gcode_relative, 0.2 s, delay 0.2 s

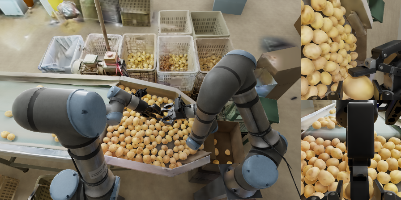R 366 -16 60, 16 89 -43, 98 -17 0, 50. L 365 -19 61, -14 -76 -64, -11 -63 77, 49. Camera -123 36 950, 56 -1 -83, -6 -100 -3

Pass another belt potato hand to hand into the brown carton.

T1 G91 G1 X-0.7 Y-7.5 Z-1.1 A-0.2 B0.3 C-0.2 S2.0
T2 G91 G1 X0.7 Y5.6 Z4.4 A0.0 B0.0 C0.0 S69.0
